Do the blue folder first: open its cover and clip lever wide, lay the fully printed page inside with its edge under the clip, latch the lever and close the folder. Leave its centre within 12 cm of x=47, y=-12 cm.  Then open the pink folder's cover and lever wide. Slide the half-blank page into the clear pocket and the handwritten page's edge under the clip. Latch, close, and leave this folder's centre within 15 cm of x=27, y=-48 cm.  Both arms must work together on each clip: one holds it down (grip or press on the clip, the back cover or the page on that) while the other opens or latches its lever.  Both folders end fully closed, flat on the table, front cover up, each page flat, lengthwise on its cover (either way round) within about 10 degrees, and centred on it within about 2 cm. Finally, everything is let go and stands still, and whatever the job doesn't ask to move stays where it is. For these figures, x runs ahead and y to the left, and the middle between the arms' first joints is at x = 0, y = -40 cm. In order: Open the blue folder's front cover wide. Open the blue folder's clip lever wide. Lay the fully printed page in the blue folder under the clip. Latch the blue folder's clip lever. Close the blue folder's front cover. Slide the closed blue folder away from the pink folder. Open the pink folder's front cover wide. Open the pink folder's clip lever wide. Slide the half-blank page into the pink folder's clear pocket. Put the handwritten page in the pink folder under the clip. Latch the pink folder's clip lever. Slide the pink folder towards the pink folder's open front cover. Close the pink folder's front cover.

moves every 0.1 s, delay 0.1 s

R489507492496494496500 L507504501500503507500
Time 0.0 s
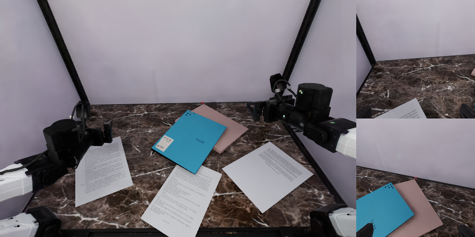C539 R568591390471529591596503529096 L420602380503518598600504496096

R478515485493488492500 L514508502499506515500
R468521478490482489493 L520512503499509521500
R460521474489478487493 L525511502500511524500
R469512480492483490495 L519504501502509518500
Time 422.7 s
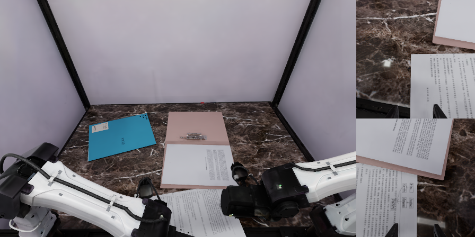C539 R541642324494586551599498515040 L470640315487576564598503518037

R497527499 L499527501
R492527499 L502529501
R488523499500500504500 L505528500499501497500
R488522499500501504500 L505528501499501497500
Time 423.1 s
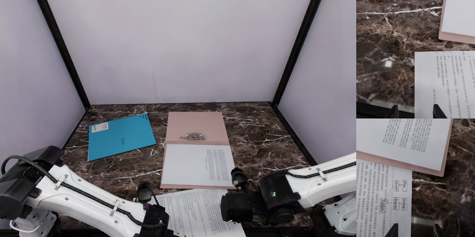C539 R543649324497586551599495515040 L468646316486576564598504518037

R490516499500500503500 L505521501
R490513499500500504500 L506518501
R491512499500500504500 L506516501
R493513499 L504517501
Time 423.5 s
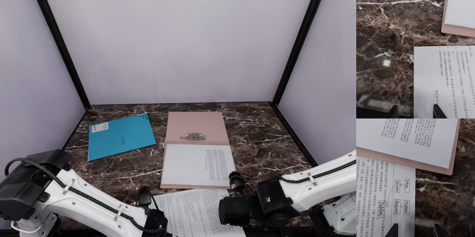C539 R542654324496586551599496515040 L468651315487576564598502518037

R494513499 L504516502
R493512499 L504515502
R493512499 L504515502
R494512499 L503515502
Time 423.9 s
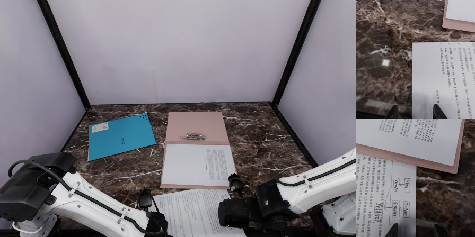C539 R541657324495586551599497515040 L468654315488576564598501518037

R495510499 L502513502
R495507499 L503510502
R496507499500500501487 L503507502499501500490
R496507498500500501487 L502506502499501500490
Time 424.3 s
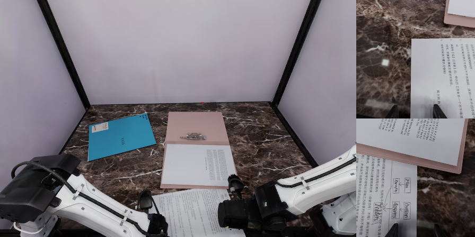C539 R541658324494586552599498515038 L468656315488576563598501518036

R498507498500500500491 L502506502500501501493
R501507498 L501505502
R501506498 L501504502
R501506498 L501503502
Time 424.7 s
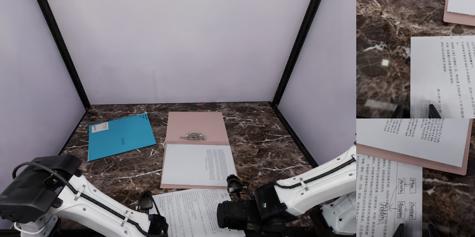C539 R540658325493585553599499515027 L469657315488576564599501517028

R501506498498501499486 L501502501499500500486
R502506498498501499486 L501502500499500500486
R503506498498501498491 L500502499499500500491
R503507497497501498500 L500502499
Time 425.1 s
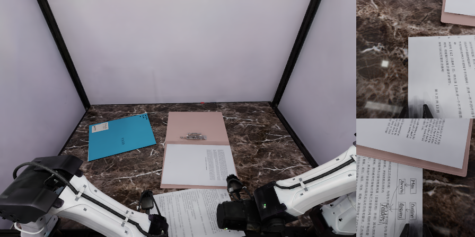C539 R539658325493584554599499515014 L469657316489576564599501516015

R502506497497501499500 L500502499
R502506497497501499500 L500502499
R502506497497501499486 L500501499499499500486
R502506497497501499486 L500501499499499500486
R500507496496501500492 L502501498499499499493
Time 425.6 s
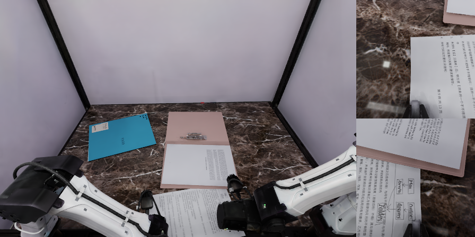C539 R540658325494584554599498515009 L468657316488576564599503516008

R500506496496501500492 L503501498499500498493
R500506496496501500492 L503501498499500498493
R500506495496501500492 L503501498
R500506495496501500492 L503501498
R500506495496501500492 L503501498
R500506496496501500492 L502501499
R500506496496501500492 L502501499
R500506496496501500492 L502501499
R500506496496501500492 L502500499
R500506496496501500492
R500506495496500500492
R500503488496506500492 L502497506499505499493
R500499481496512500492 L502493513499511499493
R500495476496517500492 L502489518499516499493
R499490472495520501492 L503485521500519500493
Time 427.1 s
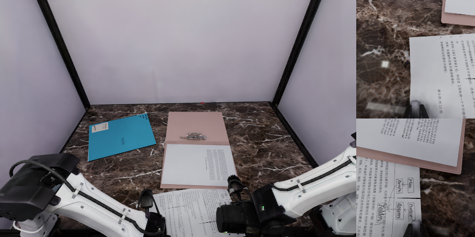C539 R540658324497583555599497511009 L468657317491577564599502512008

R499484474495516502492 L504478512501515501493
R497476477496512503492 L505471503502511501493
R496470480497508503492 L504464495503507501493
R494466481497505503492 L503458491503504500493
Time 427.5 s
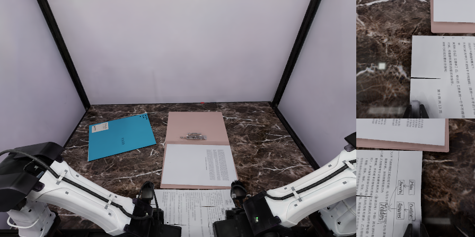C539 R540655317504584554600496499009 L469655321499579562600501500008

R494461484497504503492 L501452491504503500493
R495457488497503504492 L498448493504502501493
R499452494498503503492 L492446500504500503493
R502449499498502502492 L489444505504499504493
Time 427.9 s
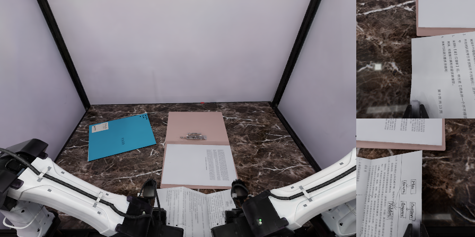C539 R538646313504585553600497497009 L472646317504579561600498497008

R503447502 L488441508504499504493
R504446504 L487439510504500505493
R506459504 L485452510504500505493
R507473503 L484467509504500506493
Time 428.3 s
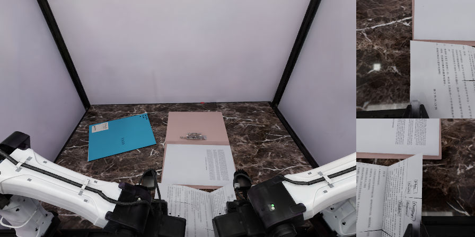C539 R536633313502585552600500496009 L474633317505579561600496497008

R509485503 L482480507504500507493
R506489502 L484485506504501507493
R503490501 L487485505504501505493
R501490501 L489485505504501504493
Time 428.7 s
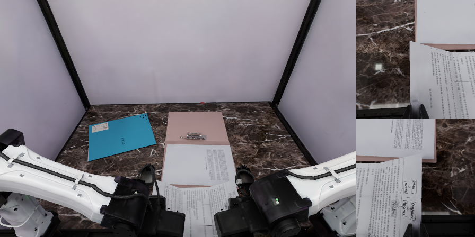C539 R538630314504585552600498496009 L473630318503579561600498497008

R500490501 L490485505504501504493
R499492500 L492487505504500503493
R500496500 L493491505503500502493
L495496504502500502493
